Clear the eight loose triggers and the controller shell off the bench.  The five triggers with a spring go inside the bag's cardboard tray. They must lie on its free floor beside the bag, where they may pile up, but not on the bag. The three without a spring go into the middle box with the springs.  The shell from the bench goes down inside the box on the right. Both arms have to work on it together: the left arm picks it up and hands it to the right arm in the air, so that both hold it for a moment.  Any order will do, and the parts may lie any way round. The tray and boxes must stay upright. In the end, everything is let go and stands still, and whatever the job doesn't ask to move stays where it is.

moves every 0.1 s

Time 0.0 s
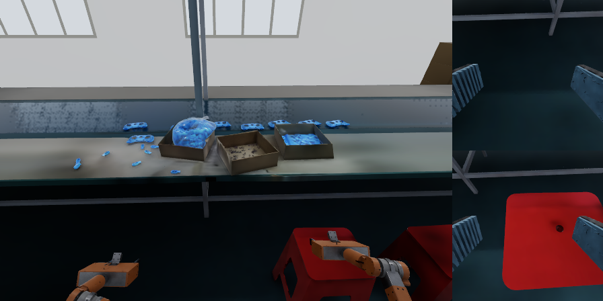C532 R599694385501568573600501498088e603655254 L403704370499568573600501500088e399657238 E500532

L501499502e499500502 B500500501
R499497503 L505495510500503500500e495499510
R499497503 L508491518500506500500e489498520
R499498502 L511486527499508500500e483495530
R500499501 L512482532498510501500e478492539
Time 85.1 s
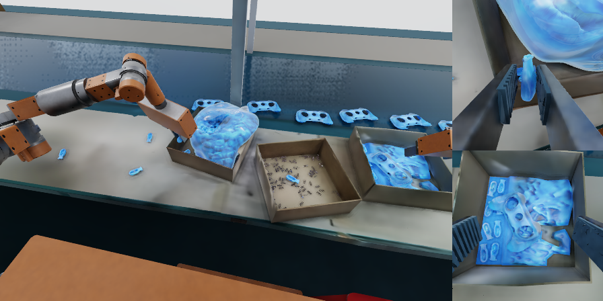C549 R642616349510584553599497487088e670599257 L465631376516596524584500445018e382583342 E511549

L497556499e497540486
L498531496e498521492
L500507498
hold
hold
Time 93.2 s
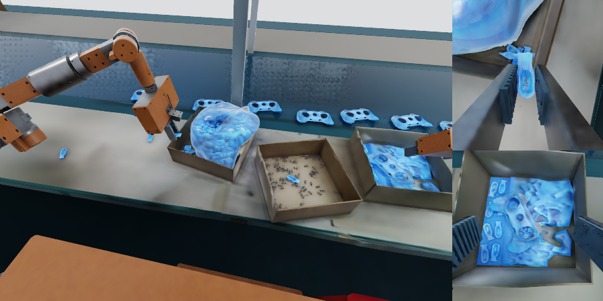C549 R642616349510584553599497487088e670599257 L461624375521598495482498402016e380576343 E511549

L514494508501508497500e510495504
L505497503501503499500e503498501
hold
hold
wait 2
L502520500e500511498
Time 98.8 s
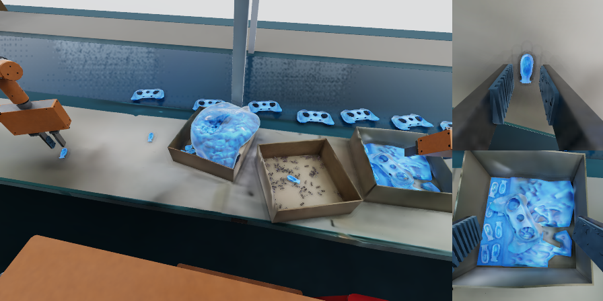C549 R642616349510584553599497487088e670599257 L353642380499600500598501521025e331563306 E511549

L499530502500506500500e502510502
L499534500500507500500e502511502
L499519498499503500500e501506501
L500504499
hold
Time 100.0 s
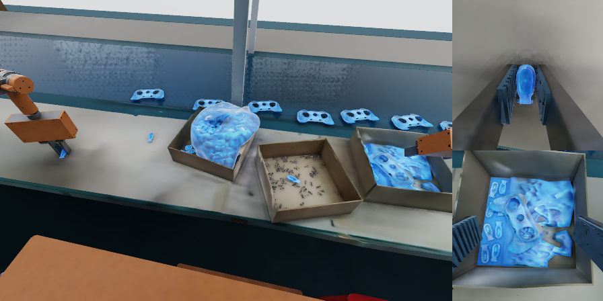C549 R642616349510584553599497487088e670599257 L353652380500600500599501514017e332566307 E511549

L500500500500500500491
L500500500500500500492
L500500500500500500495
L499500500500500500495
L500494500500500500505
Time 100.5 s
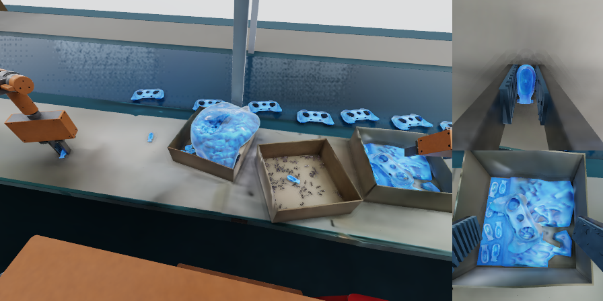C549 R642616349510584553599497487088e670599257 L353652380499600499599501514016e332566307 E511549

L500488500
L500488500
L500494500
hold
hold
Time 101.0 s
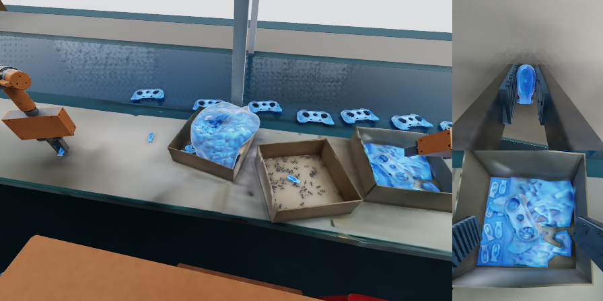C549 R642616349510584553599497487088e670599257 L353649380500600499599500514016e333565308 E511549

hold
L511500500500502499500e502502502
L541500500498506497500e509510512
L578496498496510495500e520519524
L610489494496515493500e532526535
L626478486496519494500e544529542
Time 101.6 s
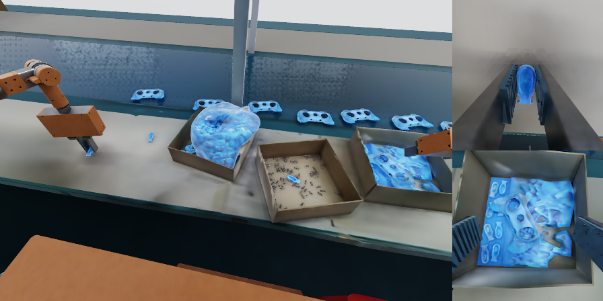C549 R642616349510584553599497487088e670599257 L388645377506600493600494497016e343572318 E511549

L630466477498522496500e556527547
L625456470502524497500e565523547
L612449465505524499500e571516543
L594447463508523500500e573509538
L576449465511520500500e570504530
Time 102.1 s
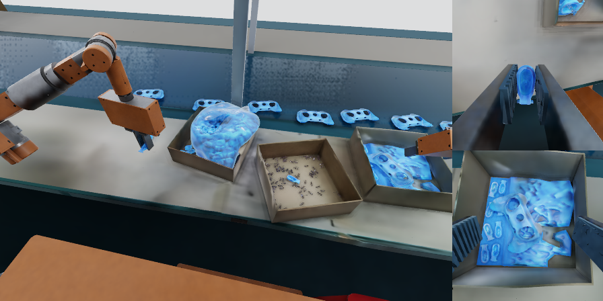C549 R642616349510584553599497487088e670599257 L444621361504600497590495458016e375582339 E511549

L558456470511516500500e561500522
L541466477510512499500e548497515
L523479486506507499500e528498508
L509492495502502500500e511499503
L502499499
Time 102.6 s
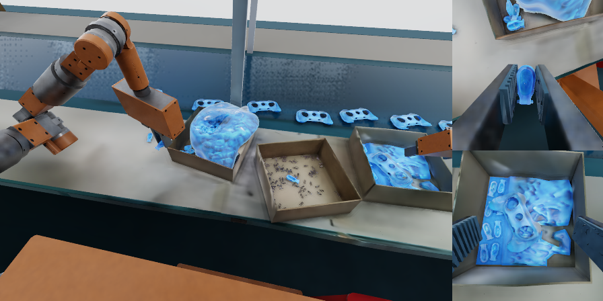C549 R642616349510584553599497487088e670599257 L459609353505600508583500444016e394582346 E511549

hold
hold
hold
L507501502500501499500e505502500
L524506505500502498500e519508501
L547512507500504496500e538515501
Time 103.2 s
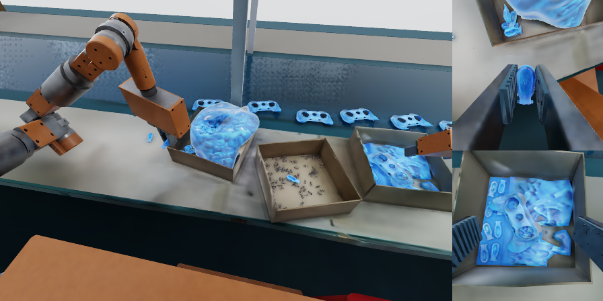C549 R642616349510584553599497487088e670599257 L466610355507599509582499443016e400584346 E511549

L567517506500506495500e555521499
L581519503501508495500e568524495
L590520497502509495500e576523488
L593519491502509495500e578521482
L590517485503510496500e577517476
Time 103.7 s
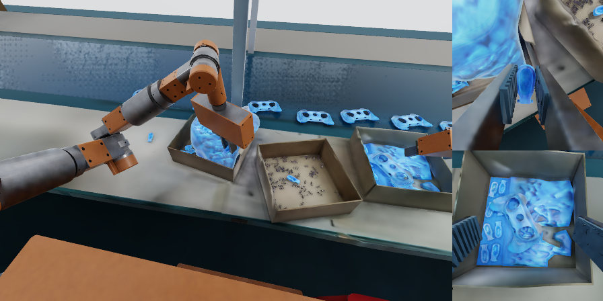C549 R642616349510584553599497487088e670599257 L509620356518598511573495432016e434594341 E511549

L582512480504510497500e570512472
L570507478504508498500e560507473
L553504481503506498500e545503477
L531502487501504499500e526502485
L511500494e510500494
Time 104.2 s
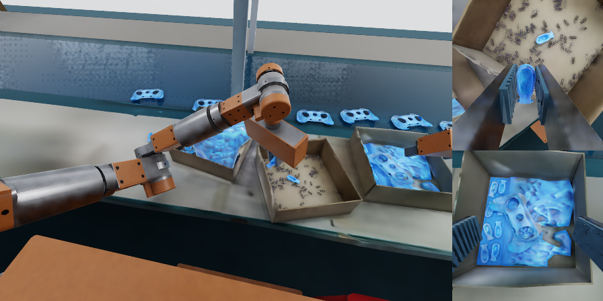C549 R642616349510584553599497487088e670599257 L537623347523596514565496424016e459598330 E511549

L502500498
hold
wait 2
L514515494e507508492
L543546479501501498500e521523473
L562566464502504497500e530533457
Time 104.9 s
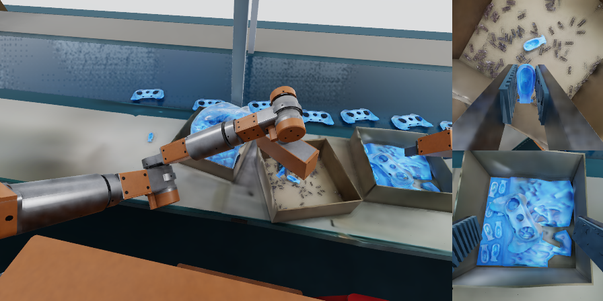C549 R642616349510584553599497487088e670599257 L549635343524596516565496424016e463602324 E511549

L550555464502504498500e525527462
L522524480e511512481
L504504495
hold
hold
hold
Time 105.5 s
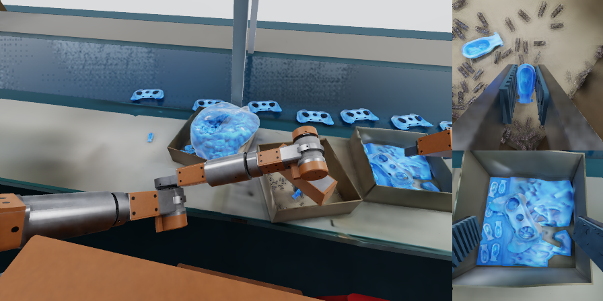C549 R642616349510584553599497487088e670599257 L558645336526595516562496422016e469608315 E511549

L500500500500500500518
L500500500500500500518
L500500500500500500511
hold
hold
